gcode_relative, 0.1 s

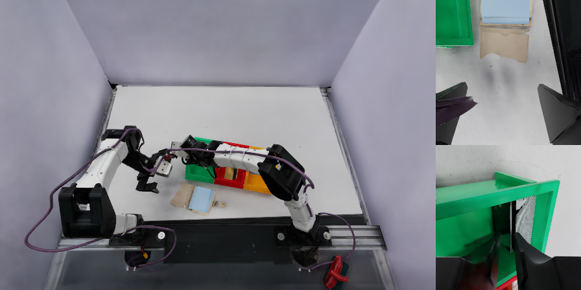R 328 65 69, 58 21 -78, 81 -16 56, 15. L 179 217 136, -15 -65 -74, -97 23 -1, 90. Camera -169 17 957, 52 -1 -86, 0 -100 1

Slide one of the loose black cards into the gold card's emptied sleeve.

T1 G91 G1 X-0.7 Y0.4 Z-0.6
T2 G91 G1 X0.0 Y0.0 Z0.0 A0.0 B0.0 C0.0 S89.4
